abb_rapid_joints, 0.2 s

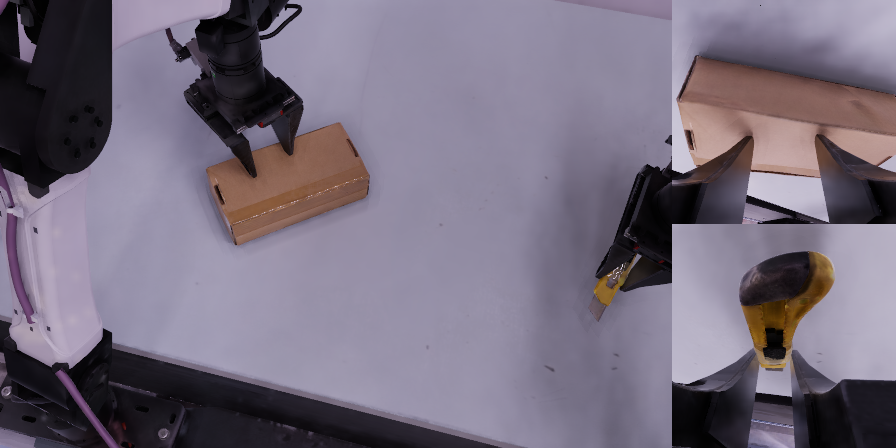R joints 9 101 67 -51 -10 22, 287 -215 63, 8 19 -98, -21 -96 -20, 25. L joints -11 115 86 -62 0 -64, 344 214 63, -1 0 -100, 81 -59 -1, 51. Camera -112 3 723, 49 13 -86, 25 -97 0
T_ROB_R: MoveAbsJ [8.5,100.7,67.2,-50.6,-10.4,22.1], vmax, fine, tool0;
T_ROB_R: g_MoveTo 24.6;
T_ROB_L: MoveAbsJ [-10.6,114.9,86.1,-62.2,-0.4,-63.6], vmax, fine, tool0;
T_ROB_L: g_MoveTo 50.5;

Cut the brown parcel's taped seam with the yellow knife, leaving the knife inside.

T_ROB_R: MoveAbsJ [15.1,92.4,63.8,-42.6,-12.4,27.8], vmax, fine, tool0;
T_ROB_R: g_MoveTo 0.0;
T_ROB_L: MoveAbsJ [-11.1,114.6,84.8,-61.4,-0.5,-63.2], vmax, fine, tool0;
T_ROB_L: g_MoveTo 50.0;
